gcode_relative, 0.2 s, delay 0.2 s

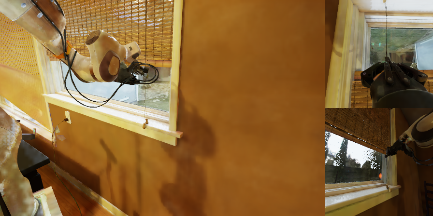R 597 213 278, 86 22 -47, -24 97 3, 4. Camera 64 -460 376, 67 68 -31, 72 -70 2

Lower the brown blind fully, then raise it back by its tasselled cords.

G91 G1 X-9.4 Y17.3 Z0.8 A1.1 B0.6 C-0.3 S0.0
